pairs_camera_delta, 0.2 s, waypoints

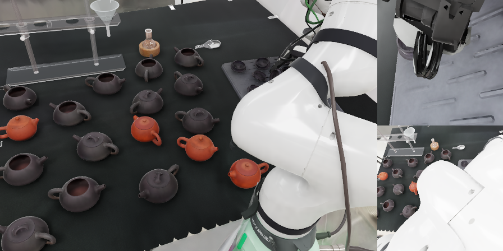R 294 -156 1104, -72 59 37, -21 -70 69, 54, tips -13 -77 261, -14 2 267, -38 -48 187, -55 -49 184, -73 -50 175. Camera 724, 4 -71 -70

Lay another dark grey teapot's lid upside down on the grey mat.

position x=+9 y=+7 z=+21 rotation rx=+0.1 ry=-1.6 rz=+1.7 grip=-20 thumb thumb_x=+0 thumb_y=+0 thumb_z=+0 index index_x=+0 index_y=+0 index_z=+0
